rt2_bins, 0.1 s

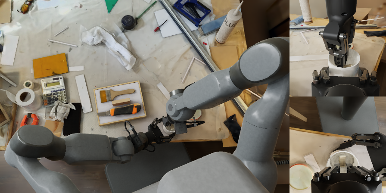R 278 -148 30, -1 1 -100, 18 98 0, 16. L 275 -152 22, 14 -86 -48, -99 -16 0, 71. Camera 127 41 1193, 26 -11 -96, -38 -93 0

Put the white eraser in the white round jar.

0 128 128 128 129 128 130 167 128 128 128 128 128 128 167
